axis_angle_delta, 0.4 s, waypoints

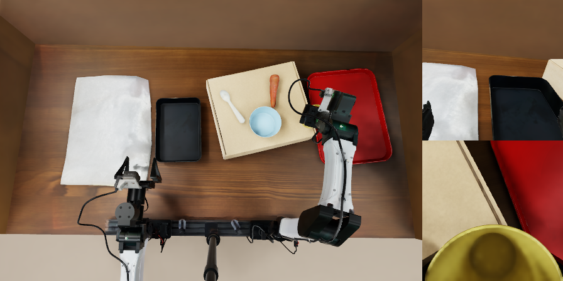R 413 -367 187, 46 -12 -88, -25 -97 0, 74. L 243 242 184, 100 -4 -8, -3 -99 12, 95. Camera 154 0 1056, 18 0 -98, 1 -100 0

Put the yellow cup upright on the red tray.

right position: 0.0 -7.0 0.3; rotation: 0.03 -0.14 -0.99 6.3; gripper: 6.3
left position: 0.0 0.0 0.0
